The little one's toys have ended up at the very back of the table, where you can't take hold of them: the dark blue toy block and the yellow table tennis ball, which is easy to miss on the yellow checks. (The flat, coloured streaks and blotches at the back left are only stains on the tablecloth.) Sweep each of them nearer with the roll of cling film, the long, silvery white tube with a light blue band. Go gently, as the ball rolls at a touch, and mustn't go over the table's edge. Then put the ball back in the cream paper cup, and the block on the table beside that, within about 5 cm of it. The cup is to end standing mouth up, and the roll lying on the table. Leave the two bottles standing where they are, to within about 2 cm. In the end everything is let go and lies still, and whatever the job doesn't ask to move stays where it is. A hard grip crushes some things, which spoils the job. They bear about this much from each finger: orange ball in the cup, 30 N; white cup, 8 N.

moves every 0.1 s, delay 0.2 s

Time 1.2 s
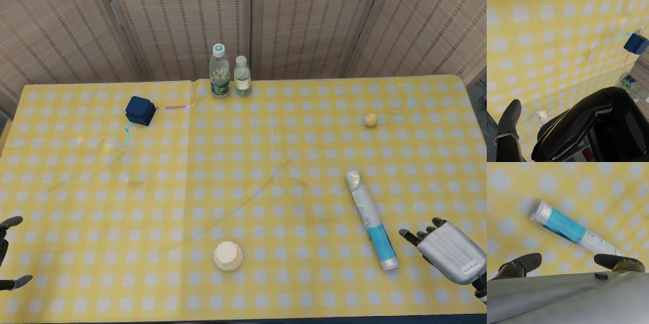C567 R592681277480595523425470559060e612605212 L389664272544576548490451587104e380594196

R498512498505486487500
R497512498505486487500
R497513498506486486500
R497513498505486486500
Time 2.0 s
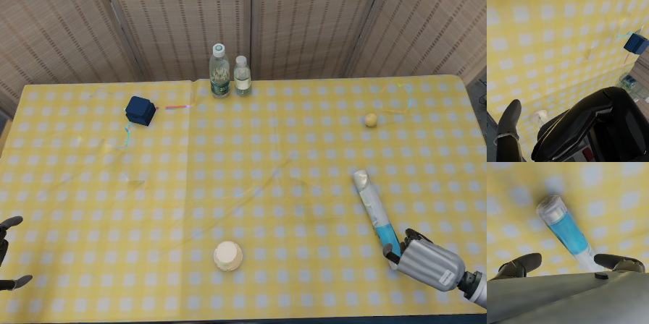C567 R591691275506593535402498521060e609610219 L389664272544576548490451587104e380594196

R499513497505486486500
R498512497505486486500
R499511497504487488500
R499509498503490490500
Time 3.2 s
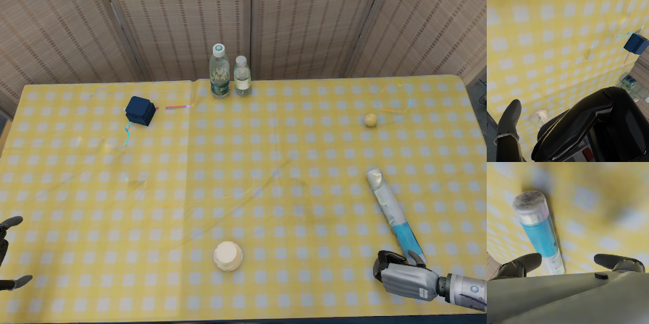C567 R589702273523578557410540481060e606605227 L389664272544576548490451587104e380594196

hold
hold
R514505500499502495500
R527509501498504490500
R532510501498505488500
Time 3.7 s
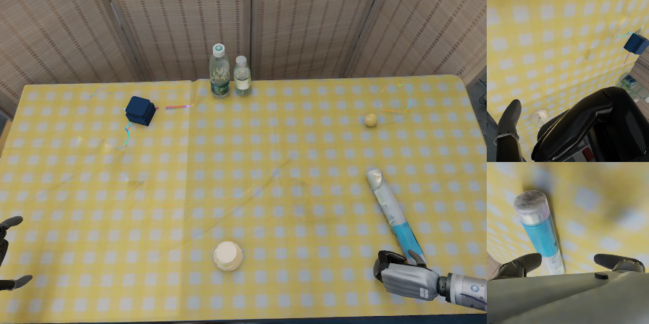C567 R590702273524578557411541481060e606604228 L389664272544576548490451587104e380594196

R518505501499503493500
R512507502500502497500
R512509503500501498500
R513511501500501497500
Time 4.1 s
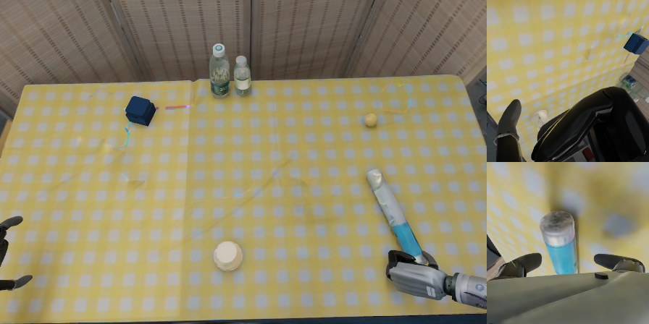C567 R600705274536576554416551484060e606603228 L389664272544576548490451587104e380594196

R509509501
R506508500499501499495
R504507500499500500495
R504507500
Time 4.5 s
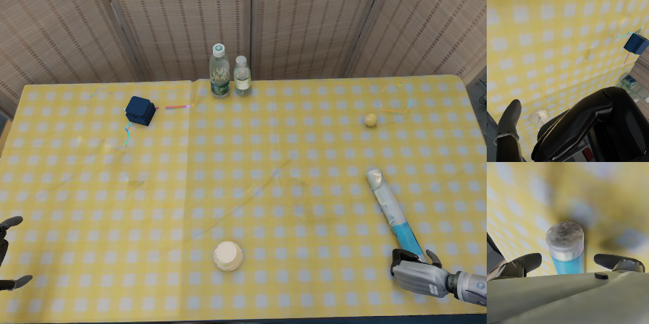C567 R604709275539575554417554485059e605608227 L389664272544576548490451587104e380594196

R504507500
R503507500500500500495
R503507500500500500494
R504506500
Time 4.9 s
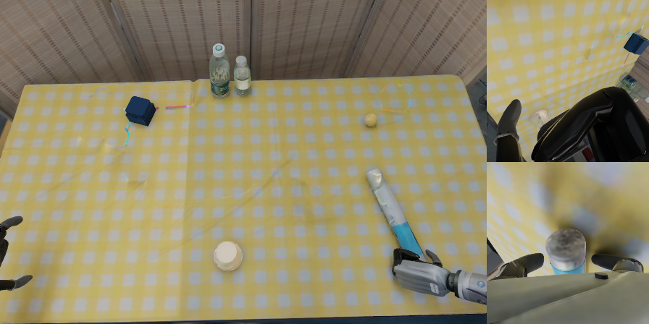C567 R605711275539575553417553485053e604614226 L389664272544576548490451587104e380594196

R505504500500501498460
R505504500500501498460
R502502499500500499466
R502502499500500499466
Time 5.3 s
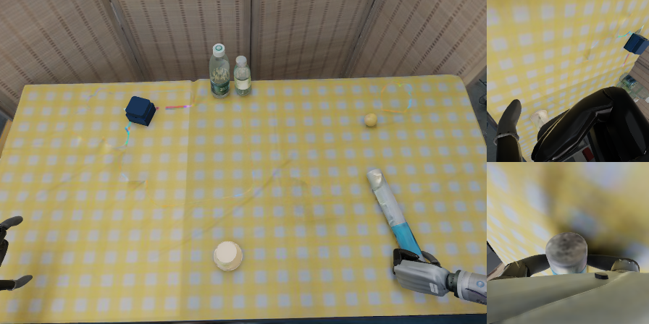C567 R606712275538575553417553485038e603617226 L389664272544576548490451587104e380594196

R503502499500501499466
R503502499
R502502500
R502502500
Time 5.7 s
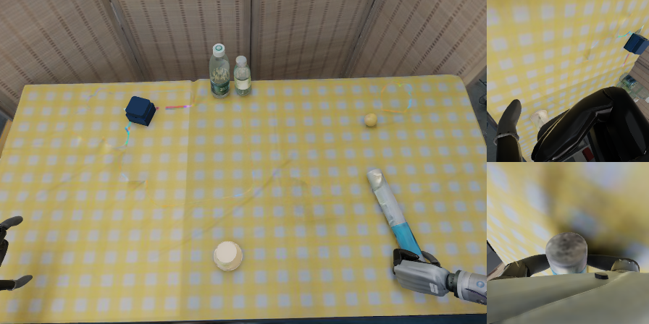C567 R606712275538575554417553485038e603617226 L389664272544576548490451587104e380594196

R503502499
R503502499
R502502500
R502502500
R502502499
R500489503500502500490
R497476507499503501490e507464508
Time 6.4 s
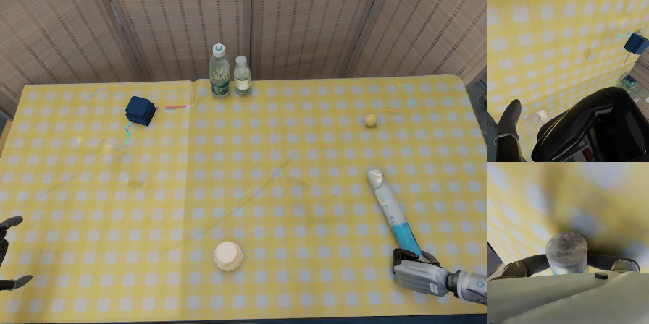C567 R606712275539575554417553485038e603615226 L389664272544576548490451587104e380594196

R490475519500507504490
R484483527500511506490
R482489526500511507490
R489492518501506504490
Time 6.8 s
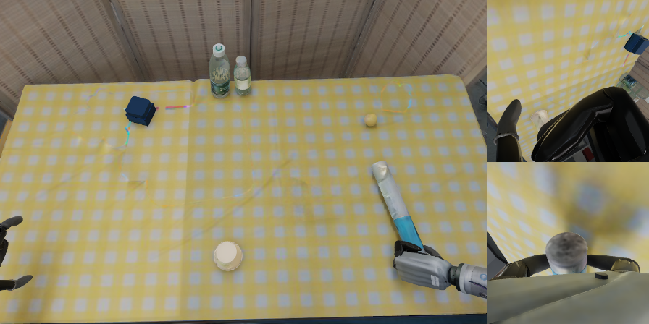C567 R603705279540577549414550491038e605606228 L389664272544576548490451587104e380594196

R492495514501505503490
R491496513500506503490
R491495515501505503490
R493496512501504503490
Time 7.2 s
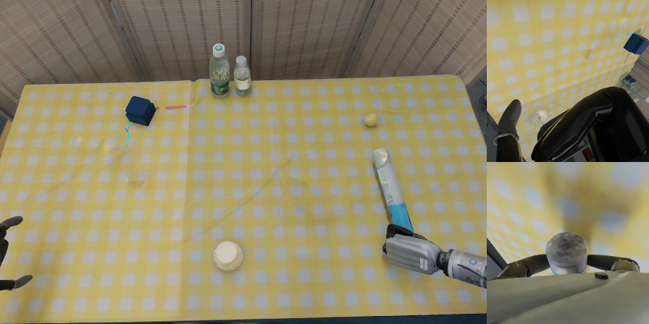C567 R598703286540580545411545499038e604604231 L389664272544576548490451587104e380594196

R495497509500504502490
R494498507500503502490
R495497508500503502490
R496497508500503502490
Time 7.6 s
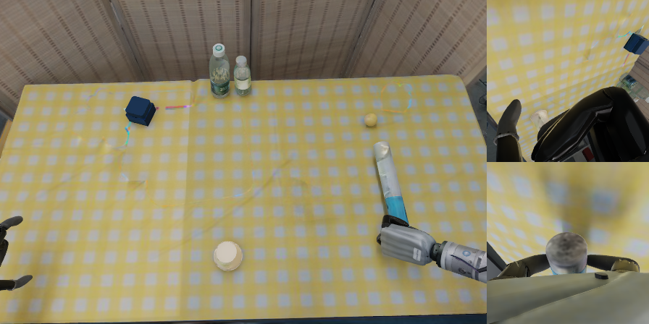C567 R596702290540581543409542504038e603603232 L389664272544576548490451587104e380594196

R495497507501503502490
R496498506
R498498504
R500499503
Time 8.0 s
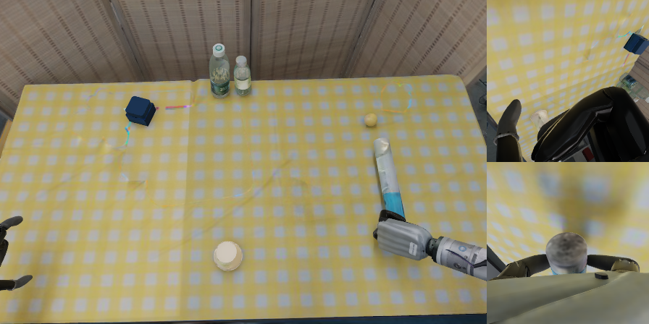C567 R594701292539582542409540508038e603602232 L389664272544576548490451587104e380594196

hold
hold
hold
hold
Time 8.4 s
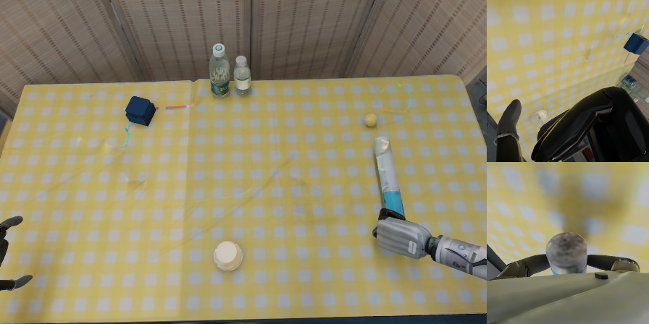C567 R594701293539582542409540508038e603602233 L389664272544576548490451587104e380594196

R491493512499505503490
R483488523499510506490
R481484528500510506490
R483486526500510506490
R482485527500511506490
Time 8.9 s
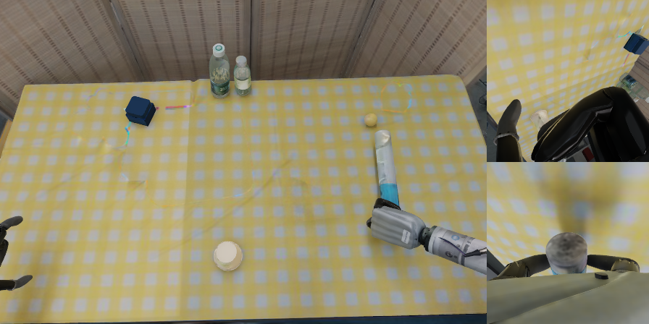C567 R590698299538585537408535516038e602600235 L389664272544576548490451587104e380594196

R482485527499511506490
R481486527499511506490
R481487528500511506490
R481488525499510506490
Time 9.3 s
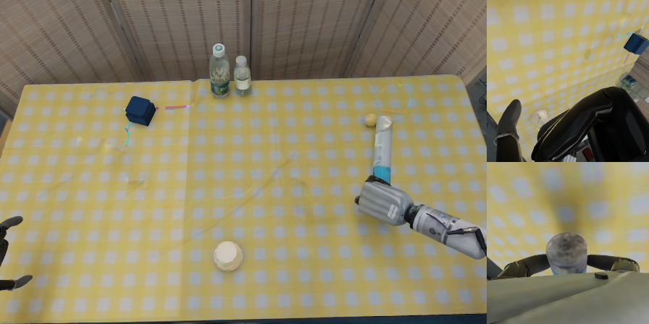C567 R582693309536588530408527530038e600596238 L389664272544576548490451587104e380594196

R482489526499510506490
R481489529499511506490
R481492526499511506490
R479494525499510507490
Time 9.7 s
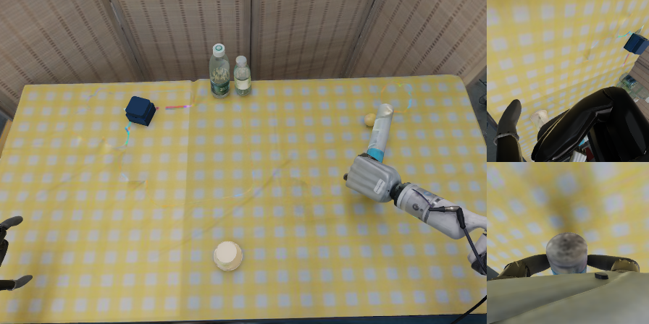C567 R575688320532592524412519544038e597594241 L389664272544576548490451587104e380594196

R478496526499511507490
R481496525500510506490
R481497525499511506490
R481499528499512506490
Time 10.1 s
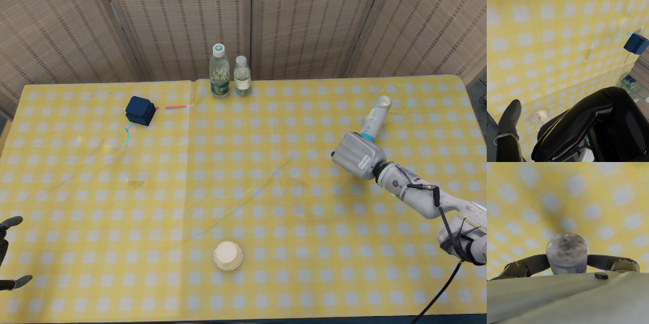C567 R567686331526595518419511557038e592596245 L389664272544576548490451587104e380594196

R480499526499510506490
R480501525499510506490
R481501526499511506490
R481501523499510506490
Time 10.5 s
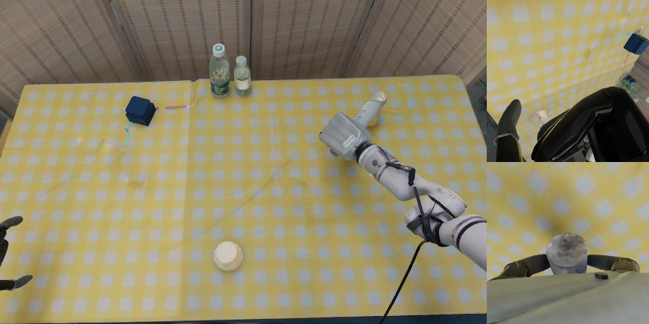C567 R560685341520597513428506569038e587600249 L389664272544576548490451587104e380594196

R489501514499505503490
R491501511499504503490
R493501512500504502490
R491501511500505503490
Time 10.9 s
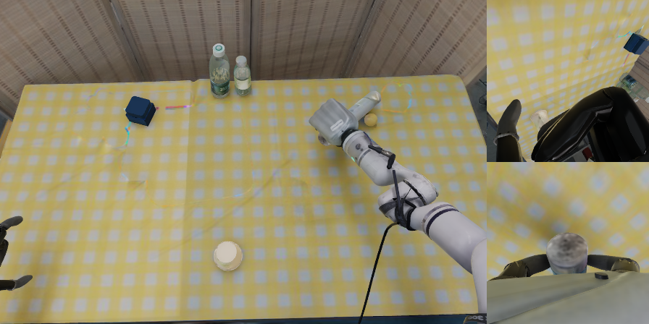C567 R554686349515598510436502577038e580604252 L389664272544576548490451587104e380594196

R492500510500504502490
R493500508500503502490
R495500507500503501490
R496501505499503501490
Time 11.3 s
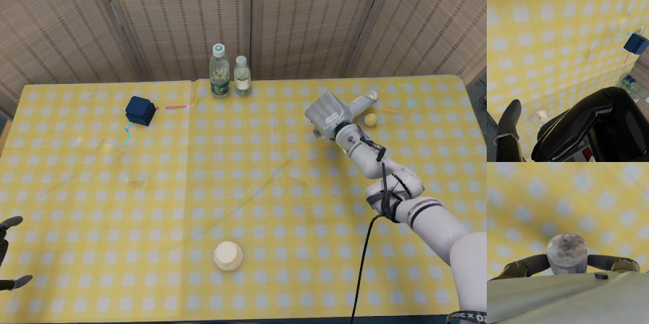C567 R551686353512599509441499580038e576607254 L389664272544576548490451587104e380594196

R495501505499502502490
R496500506500502501490
R498500505
R498500502
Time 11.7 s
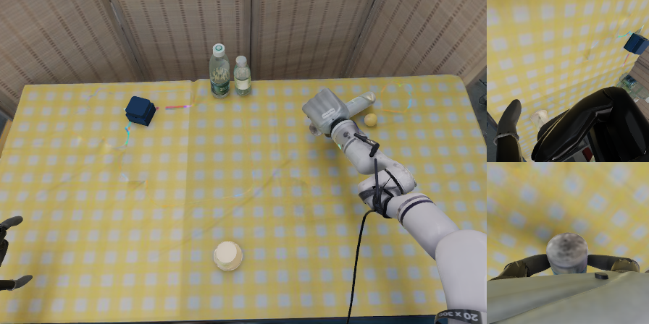C567 R550686356509599508444499583038e572609255 L389664272544576548490451587104e380594196

hold
hold
hold
R499511500501501499490
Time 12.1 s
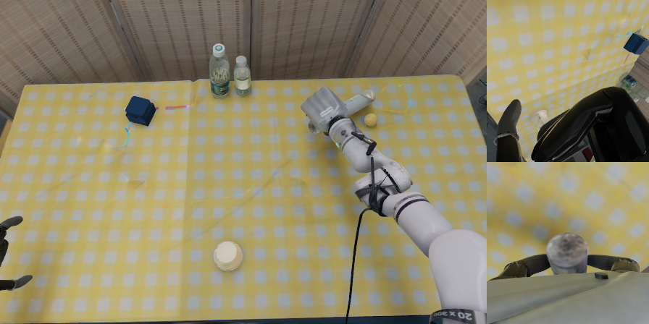C567 R549686357509599508445498583038e570610255 L389664272544576548490451587104e380594196

R498521499501502498490
R496523497
R499518499
R505508498501501498490
R508503493501501497490
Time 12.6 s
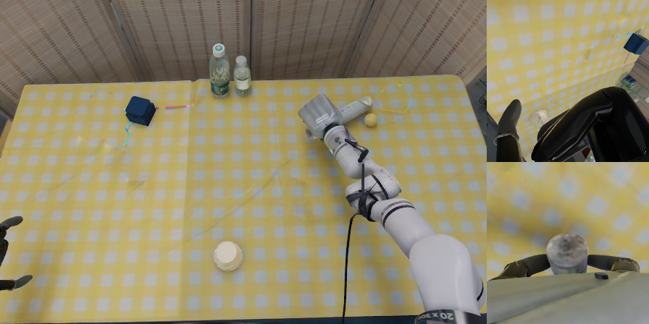C567 R548693356510599508447498585038e567615254 L389664272544576548490451587104e380594196

R509502498498510502490
R513503508497516500490
R509507503497514499490
R510511495498508496490
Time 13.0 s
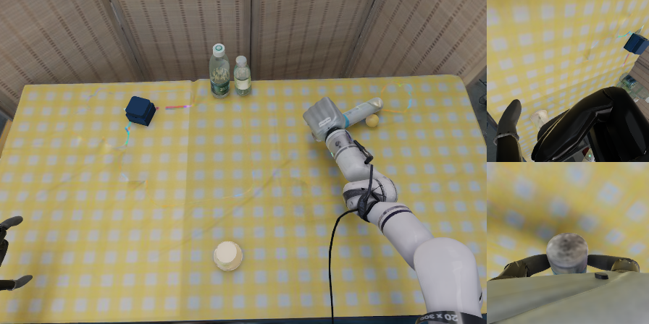C567 R553694356517598508452501588038e567617254 L389664272544576548490451587104e380594196

R516511492498507495490
R516510492498507495490
R514508492497508496490
R515507490496509496490
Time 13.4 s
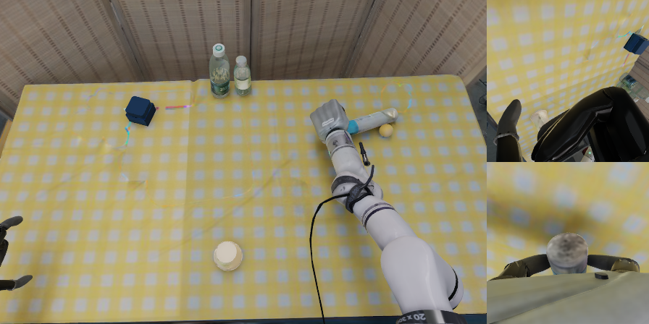C567 R559698355524597502465507593038e560617255 L389664272544576548490451587104e380594196

R513502488496510498490
R510500484495511499490
R508499482495507499490
R507498482496504499490
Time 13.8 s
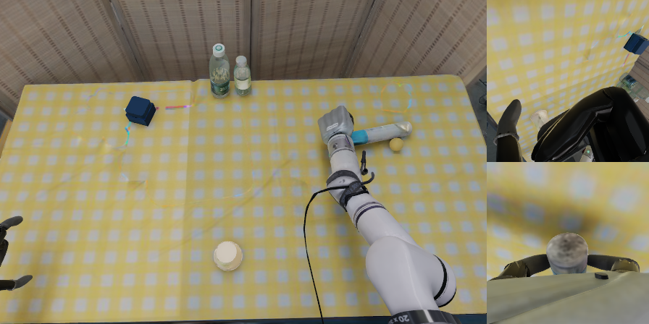C567 R564701350529596493477514596038e557614257 L389664272544576548490451587104e380594196

R508498481496502499490
R508498481496502499490
R508498481498502499490
R507499480499503499490
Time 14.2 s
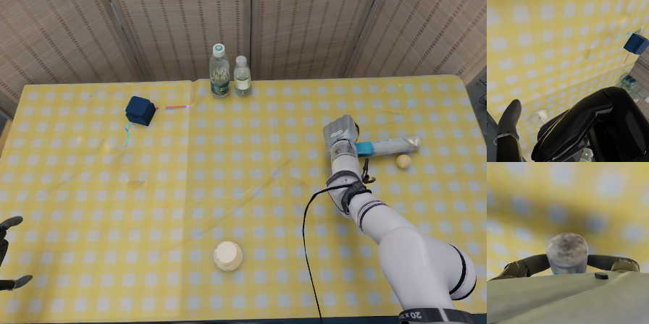C567 R567700342529595485483520596038e559607258 L389664272544576548490451587104e380594196

R507499480500503499490
R507499480
R508499480500503500490
R508499480500503500490
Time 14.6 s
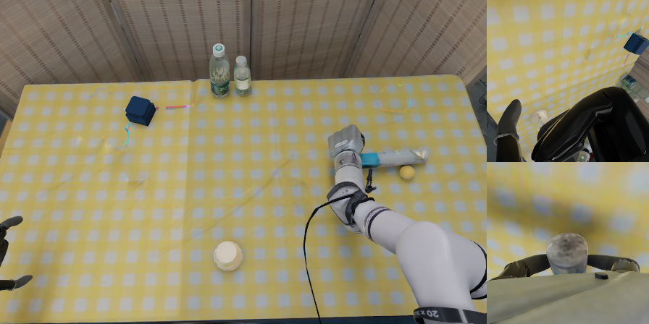C567 R569700334529594483486521597038e563603259 L389664272544576548490451587104e380594196

R506499480500503500490
R506499481500503499490
R504499488
R503499491
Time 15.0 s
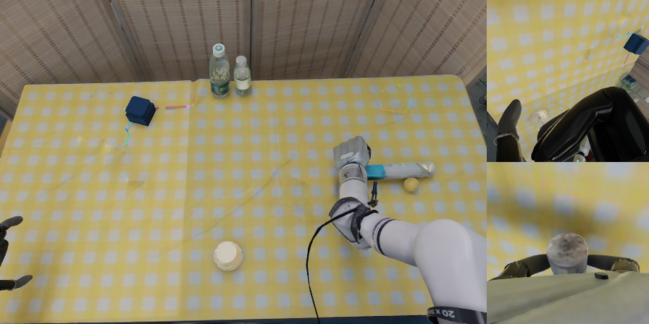C567 R571700326528594482490522597038e566600258 L389664272544576548490451587104e380594196

R503499491500502500490
R504499490
R503499492
R502499495
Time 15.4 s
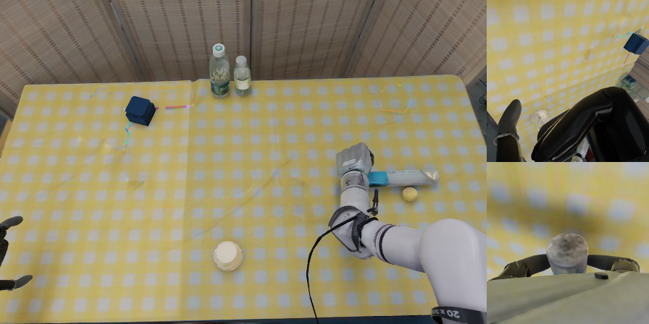C567 R572700322528594481492522597038e567599258 L389664272544576548490451587104e380594196

R502499495500501500490
R502499494
R503499493500502500490
R502499495
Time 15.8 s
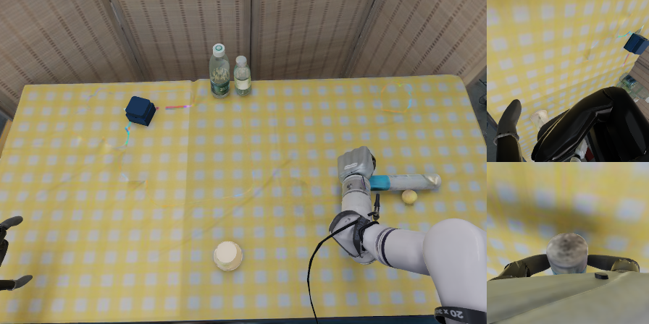C567 R573700319528594481493522597038e568599258 L389664272544576548490451587104e380594196

R502499498
hold
hold
hold
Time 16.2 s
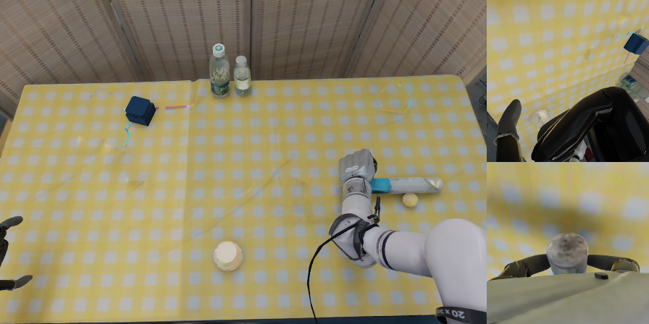C567 R573700318528594481495522597038e568598258 L389664272544576548490451587104e380594196

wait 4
R486495499501495500490
R472489499501491499490
R468488500501490499490
R468491497501489499490
R466494493501488499490
R462496490501488499490
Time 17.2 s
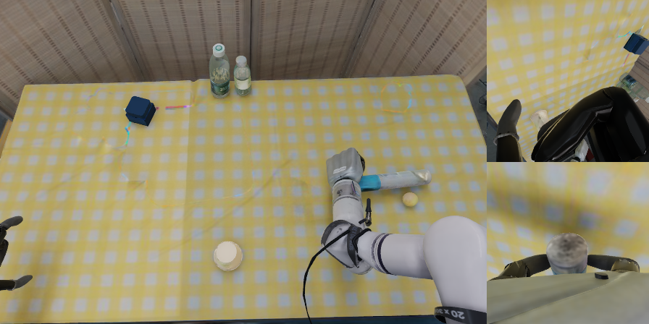C567 R564697317530594485485521597038e566596258 L389664272544576548490451587104e380594196

R474498494501492499490
R474500493500491499490
R470498492501489499490
R462499489501486499490
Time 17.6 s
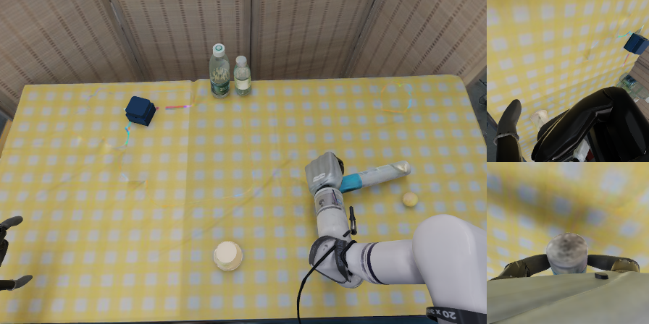C567 R552695315533594490472520594038e563595259 L389664272544576548490451587104e380594196

R475500492500491499490
R475500492500491499490
R470499491501489499490
R461500488501486498490
